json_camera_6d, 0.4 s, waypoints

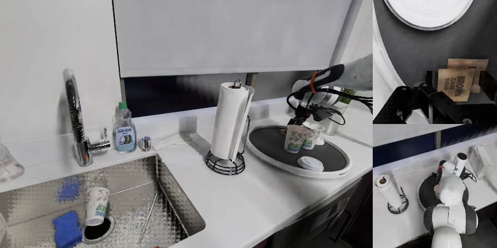R 579 44 1003, -18 81 56, -82 19 -53, 62. Camera 450, 5 -91 -40
{"arm": {"position": [0.579, 0.044, 1.003], "rotation": [0.540, 0.557, -0.632, -0.824, 0.193, -0.533], "gripper": 0.062}}

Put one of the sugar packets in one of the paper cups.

{"arm": {"position": [0.579, 0.043, 1.004], "rotation": [0.537, 0.562, -0.628, -0.824, 0.189, -0.535], "gripper": 0.062}}
